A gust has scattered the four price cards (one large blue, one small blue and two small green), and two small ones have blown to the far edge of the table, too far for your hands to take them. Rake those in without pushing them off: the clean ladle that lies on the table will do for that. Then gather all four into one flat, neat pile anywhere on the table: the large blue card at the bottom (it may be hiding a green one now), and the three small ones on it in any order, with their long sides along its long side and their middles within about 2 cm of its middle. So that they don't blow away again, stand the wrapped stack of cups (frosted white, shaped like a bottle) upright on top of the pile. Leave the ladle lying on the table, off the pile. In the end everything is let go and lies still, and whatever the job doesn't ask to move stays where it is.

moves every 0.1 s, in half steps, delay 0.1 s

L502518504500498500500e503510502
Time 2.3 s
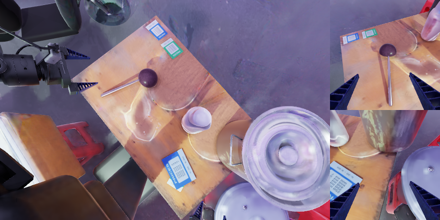C582 R552662169543560568585499447104e493577079 L433632307576559528534501406103e352580229

L508564513496494502500e513536512
L521616519494492505500e528566526
L543650510492496507500e539582535
L562656492493502510500e547582538
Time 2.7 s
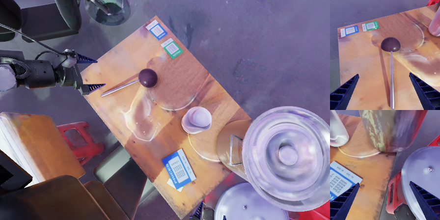C582 R552662169543560568585499447104e493577079 L436649309573562529537501407103e356588232

L566636480494506511500e546568535
L551584479496508505500e533544523
L523532490e514518508
L503508500
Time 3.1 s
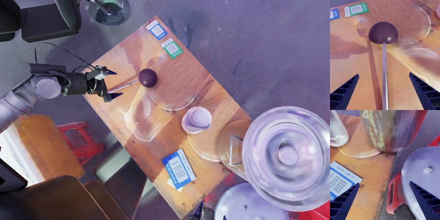C582 R552662169543560568585499447104e493577079 L446672306570567525533500406103e363600238

hold
hold
hold
L502512501500498500460
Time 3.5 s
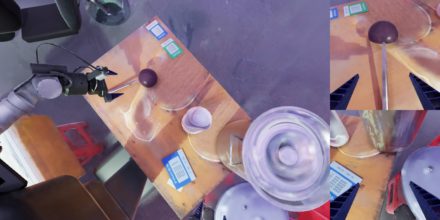C582 R552662169543560568585499447104e493577079 L446672306570567525533500406103e364601238

L502524501500498500460
L501530498500500500466
L500530500500500500485
L503528500500498500494e504502511
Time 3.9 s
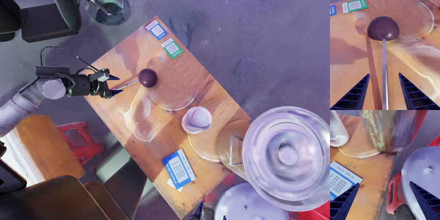C582 R552662169543560568585499447104e493577079 L446677306570567525534500406058e365603238

L503522500e500498513
L500524497
L500528500
L500530500
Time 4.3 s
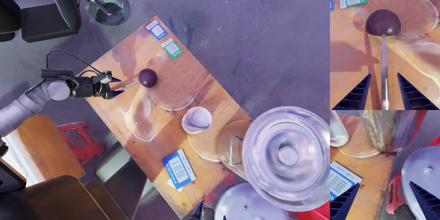C582 R552662169543560568585499447104e493577079 L447682306570567526534501406055e366603239

L500520500
L500518500e503500512
L502522501e505502514
L500518500
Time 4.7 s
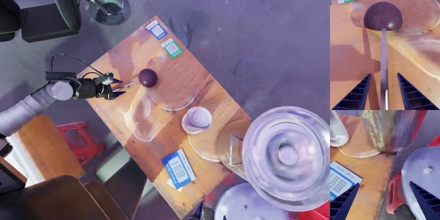C582 R552662169543560568585499447104e493577079 L447687306570567526535500406055e368605240

L500506500
L500500500500500500460
L500500500500500500460
L500500500500500500460
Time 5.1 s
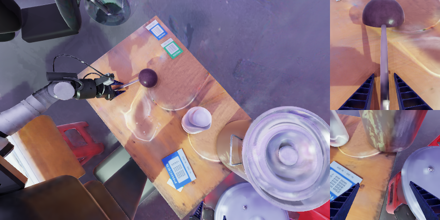C582 R552662169543560568585499447104e493577079 L447688306570567526534500406031e368605241

L500500500500500500478
L500500500500500500487
L500500500500500500487
L500500500500500500487
L506472502498498503490
L512444504494494508490
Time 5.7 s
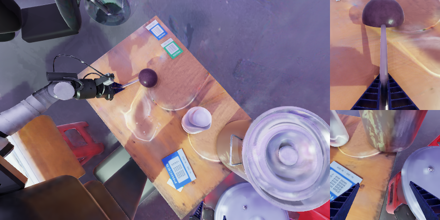C582 R552662169543560568585499447104e493577079 L447688306569568526535500406014e368605241

L528434506495494514490
L528454506497494510490
L537448511496490515490
L540438513490484523490
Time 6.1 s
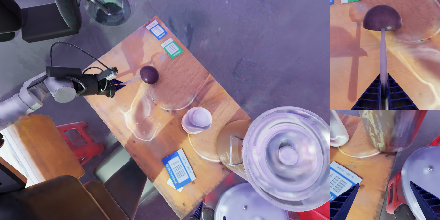C582 R552662169543560568585499447104e493577079 L450678307560576526542498409014e366601247

L555420517490484523490
L554420518492484524490
L554422518492484524490
L537452511496492512490
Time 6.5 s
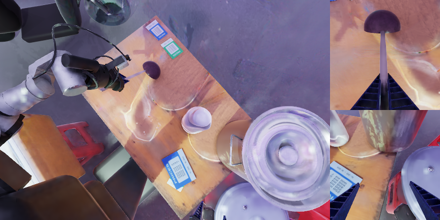C582 R552662169543560568585499447104e493577079 L458665310540588525555499416014e375604258

L518480509
hold
hold
L505500504501498498490e502506497
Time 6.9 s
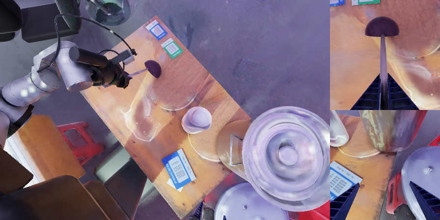C582 R552662169543560568585499447104e493577079 L462660311538589526556500417014e380604264

L523502510507494488490e507522478
L545500519514488475490e513544452
L553496526519482469490e521556433
L553486530523480467490e528560421
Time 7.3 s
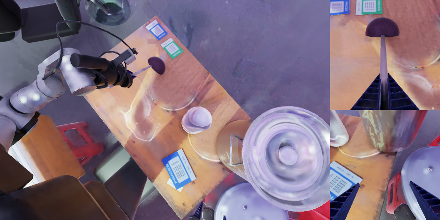C582 R552662169543560568585499447104e493577079 L468661314545582534562499421014e382610258

L541480529524478468490e531554413
L528476526523478473490e532544419
L515480519519482479490e528530433
L509484512511488486490e519518459
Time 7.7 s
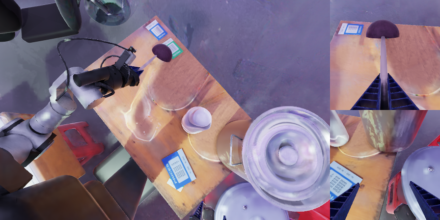C582 R552662169543560568585499447104e493577079 L475658320554564554572498431014e388620243

L502490507504494495490e509506484
L502492504
L502494504
L502494501
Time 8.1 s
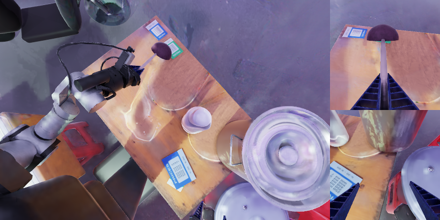C582 R552662169543560568585499447104e493577079 L476657321554561558575497434014e390622238

L502494501
L502494501
L500496503
hold
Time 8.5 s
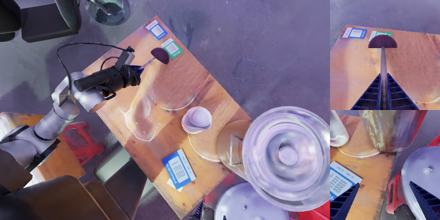C582 R552662169543560568585499447104e493577079 L476656321554561558575497434014e391622239

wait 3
L512500504500502497490e502498511
L540504513498504496490e509494542
L571510526495504496490e521488581
L586510543e531476609
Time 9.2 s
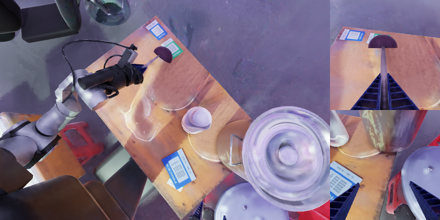C582 R552662169543560568585499447104e493577079 L482657323556560557574494434014e392621245

L579504565500500500490e538462619
L561494584504496501490e540450616
L536484595506490502490e537444601
L517478591508490503490e529448577
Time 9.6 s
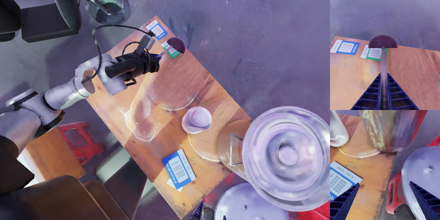C582 R552662169543560568585499447104e493577079 L496656337556559559576492435014e399614266

L503482562508492503490e518464546
L498494526e507484518
L498502506
L498502503
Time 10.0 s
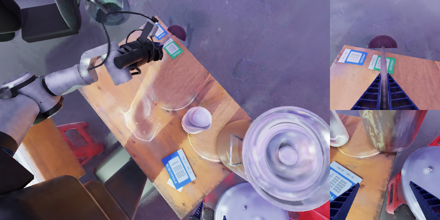C582 R552662169543560568585499447104e493577079 L498653347552557563579495439014e402607276

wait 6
L499512502
L500524503502502504490
L502532501
L504530501502502501490
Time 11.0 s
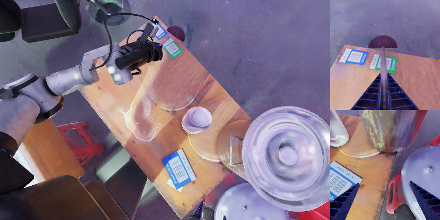C582 R552662169543560568585499447104e493577079 L497656348552558564579498438014e403608275

L502524501
L501526498
L500528497
L500526497
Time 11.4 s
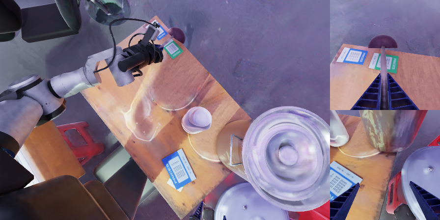C582 R552662169543560568585499447104e493577079 L498661349552557564578499438014e404609274

L494524491498500503490
L489524484496500505490
L489528479494500505490
L485534476494500505490
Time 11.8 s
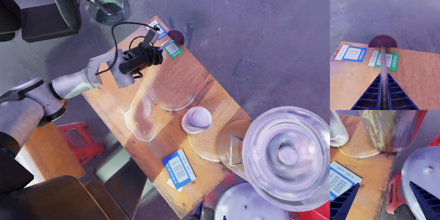C582 R552662169543560568585499447104e493577079 L497664347551558563578500437014e405610273

L486530479494500505490
L485526476492500504490
L485520474492498504490
L482518471492498507490
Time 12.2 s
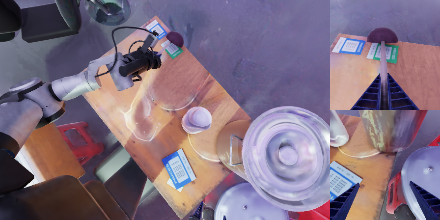C582 R552662169543560568585499447104e493577079 L495668344550562561578499437014e403611272

L482518471492498507490
L482518471494498505490
L483514469495496504490
L484510468495494504490
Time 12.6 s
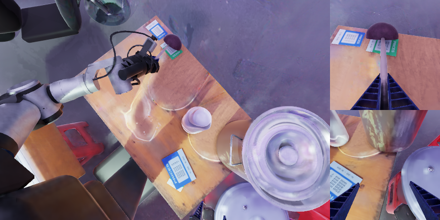C582 R552662169543560568585499447104e493577079 L491671339546566560579500439014e401611271

L488508466493494502490
L489506469494494501490
L489506469496494502490
L489506469496494502490
